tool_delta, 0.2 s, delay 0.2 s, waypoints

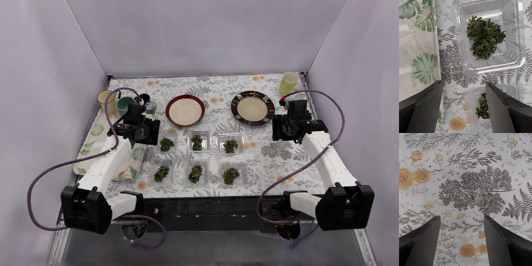R 319 800 460, -2 83 56, 100 -1 5, 50. L -227 802 454, 10 83 55, 98 0 -19, 49. Camera 944, -2 86 51, 100 2 0

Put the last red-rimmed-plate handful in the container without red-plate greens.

done
